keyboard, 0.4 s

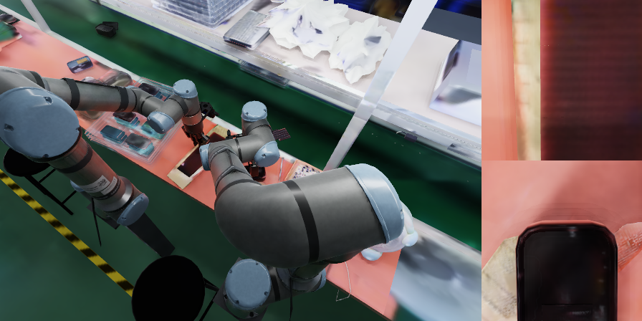R 35 858 533, 0 100 0, -11 0 99, 87. L -189 877 656, 0 100 0, 81 0 -59, 27. Camera 944, -1 84 55, 100 1 0

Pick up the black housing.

R> f1
